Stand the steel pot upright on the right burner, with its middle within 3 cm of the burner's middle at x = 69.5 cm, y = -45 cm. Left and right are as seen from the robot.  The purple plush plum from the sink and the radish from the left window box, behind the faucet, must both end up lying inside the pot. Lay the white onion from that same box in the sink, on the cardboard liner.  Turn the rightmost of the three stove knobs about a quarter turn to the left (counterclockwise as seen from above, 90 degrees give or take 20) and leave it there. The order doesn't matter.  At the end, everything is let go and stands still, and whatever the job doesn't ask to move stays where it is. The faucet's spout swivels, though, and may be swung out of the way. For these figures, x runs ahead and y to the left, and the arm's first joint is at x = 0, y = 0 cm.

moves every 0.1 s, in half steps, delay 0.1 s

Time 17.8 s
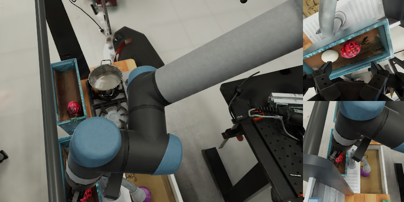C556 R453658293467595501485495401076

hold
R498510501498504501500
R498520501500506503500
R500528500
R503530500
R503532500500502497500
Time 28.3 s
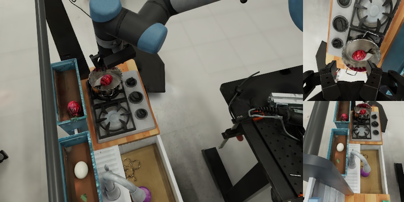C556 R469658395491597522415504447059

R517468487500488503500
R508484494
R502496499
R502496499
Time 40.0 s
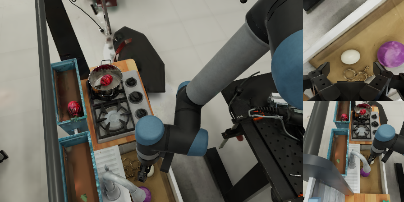C556 R497716324499600500464500407084

R490498470495488506500
R470492405485460527500
R459482345476436544500
R471480351480438543500
R489490417490466523500
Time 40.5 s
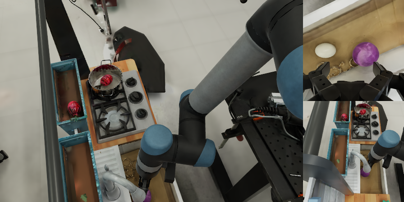C556 R491713302478596485498485401084

R502502476498490507500
R504508499
R503506500
R503506500
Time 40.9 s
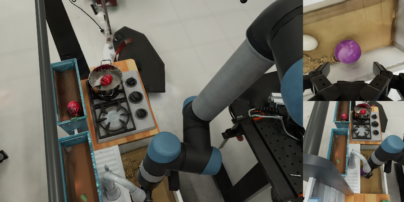C556 R491712300477596484501484401084

R503506500
R501504502
hold
hold
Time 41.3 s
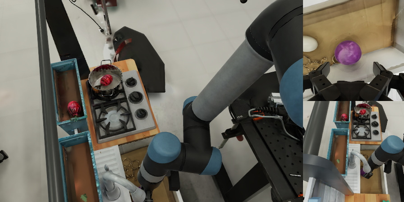C556 R491713300477596484501484401084

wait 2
R500510500499502498500
R500520500499506498500
R500526500499506498500
R500526500
R499526498
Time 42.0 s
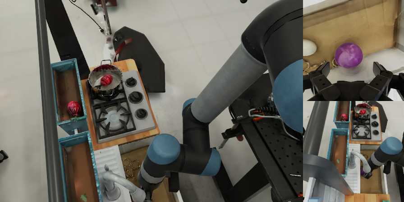C556 R491717300478596484498483401084

R497526500
R497526500500500497500
R497526500
R499526498502500496500
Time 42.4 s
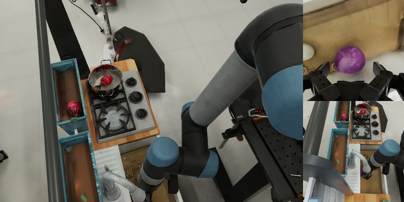C556 R491723301479597484498483401084

R499526498502500496500
R499522498504500495500
R499520498
R499512498502500496500
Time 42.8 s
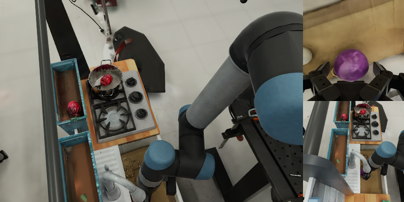C556 R491726301482597485497485401084

R499508498
R499504498500500497460
R500502497500500500460
R499500498500500500460
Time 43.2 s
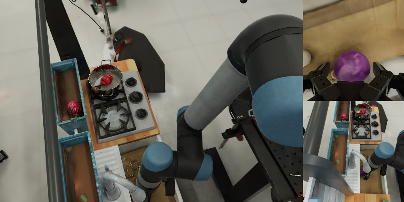C556 R491727301483597486497485401070

R499500498500500500460
R500500497500500500460
R500500497500500500460
R502500499500500500460
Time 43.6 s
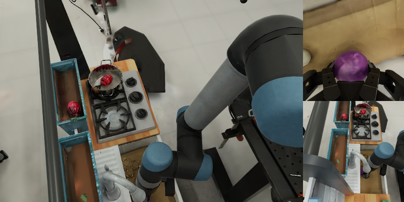C556 R491727300483597485497485401053

R500500500500500500460
R500486500500500503490
R500474500499500506490
R500450500498500507490
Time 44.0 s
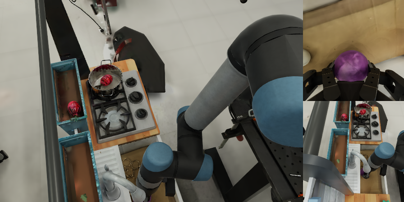C556 R491726300482597485497484401053

R498436501496500508490
R509416505498500507490
R520408510
R542406515
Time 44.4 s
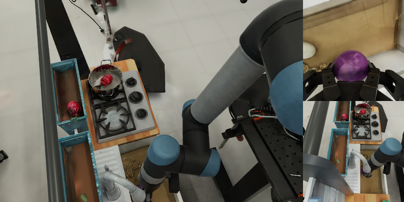C556 R493713301478596484498483401053

R556410520
R566412523
R564412521
R552428518
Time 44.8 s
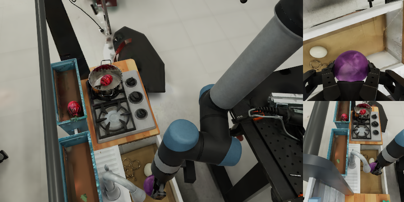C556 R504698304478596484498483401053

R541442514
R520468510
R508484504
R501496502
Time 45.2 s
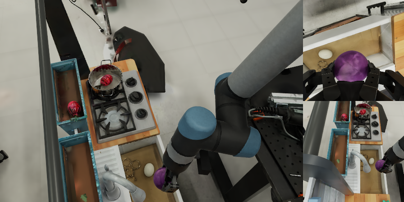C556 R509691306478596484498483401053

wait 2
R498496501
hold
R494498505
R481502515498504497490
R459504529497510492490
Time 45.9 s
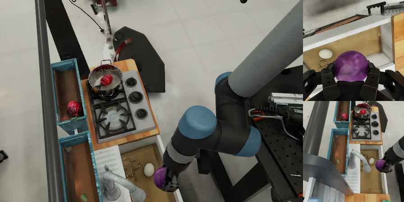C556 R509691306478596484497483402053

R439506545494516489490
R422504563493522488490
R410504580491526485490
R399500595491530482490
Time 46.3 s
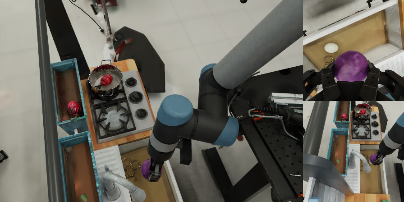C556 R496691316483597482484479404053

R396494608490532480490
R397486622487534480490
R403478633486536478490
R409468641486538478490
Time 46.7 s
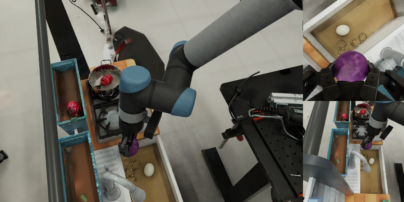C556 R477688337492597477462476411053

R421460647487540477490
R432454648486540478490
R448448646484540477490
R460444642486538478490
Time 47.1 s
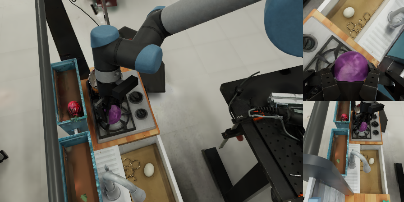C556 R464679364499595470437476426053

R474442634487536480490
R484444621488532481490
R493448606488530484490
R500454591489526486490
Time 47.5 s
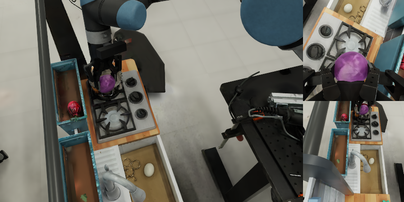C556 R461668386503592462421479443053

R505462575491520489490
R504472555493514490490
R504484532495510494490
R501496514498506497490
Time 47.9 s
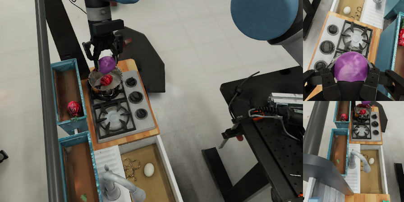C556 R461662397504590457414481452053

R501502504
hold
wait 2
R497514500
R496524498
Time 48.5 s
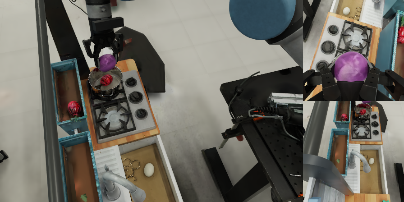C556 R461662398504590457413482453053

R493530498501498502490
R492530496
R492532493
R494534492
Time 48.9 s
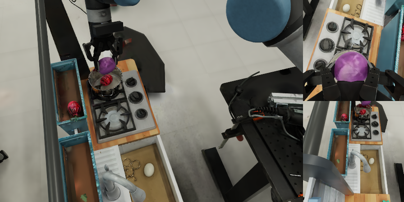C556 R460667398504590458414481453053

R492532493500498500490
R492532493
R492532493
R492532493498498501490
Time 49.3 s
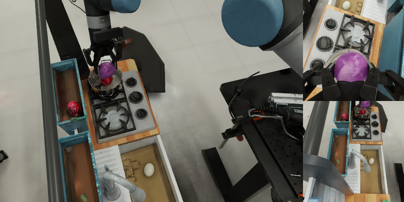C556 R459673397504590458414481452053

R492532493
R492532493
R494530495
R492530496
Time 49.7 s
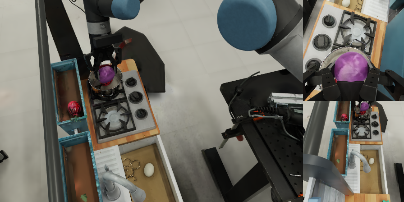C556 R458678397504590457415481452053

R492530496
R491532495
R494528495
R494524495
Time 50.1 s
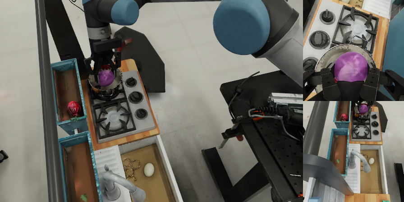C556 R457683396504590457415481452053

R496516495
R496512495
R496506495500498500520
R498506494500498500520
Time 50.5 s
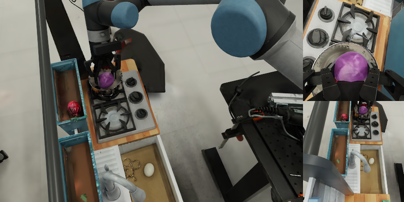C556 R457685396504590457415481452053

R499502496500498500520
R499502496500500500516
R500488497
R503478498
